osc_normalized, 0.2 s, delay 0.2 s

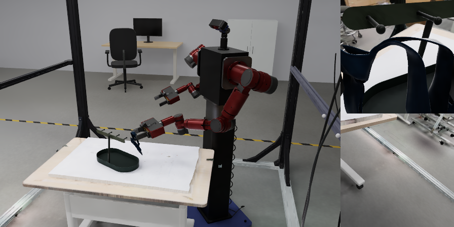R 294 -426 180, 93 1 -36, 12 -95 30, 78. L 611 145 188, 97 10 -23, 11 -99 3, 61. Camera 984 1741 909, -32 -88 -34, -94 34 0

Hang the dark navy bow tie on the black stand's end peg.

[0.000, 0.000, 0.000, 0.000, 0.000, 0.000, -0.99, 0.110, 0.031, 0.016, -0.022, -0.053, 0.021, -0.50]
